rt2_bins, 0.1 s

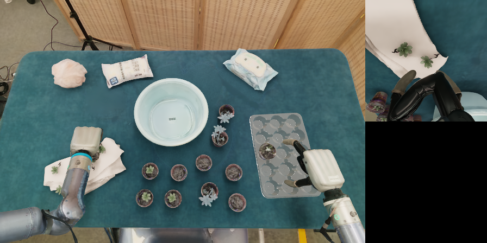R 341 -325 156, 27 63 -72, 94 -1 34, 102, tips -24 72 137, -34 160 141, -29 81 87, -42 78 75, -55 82 61. L 451 266 69, -2 -25 -97, 100 -8 0, 38, tips 29 90 118, 49 124 135, 46 76 89, 53 76 66, 69 76 56. Camera 209 -26 859, 37 0 -93, -6 -100 -2

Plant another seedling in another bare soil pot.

0 128 128 128 128 128 128 0 128 128 128 128 128 128 128 128 128 128 128 128 128 128 128 128 127 122 128 128 128 134 128 128 128 128 128 128 128 128 128 128 128 128 128 128 128
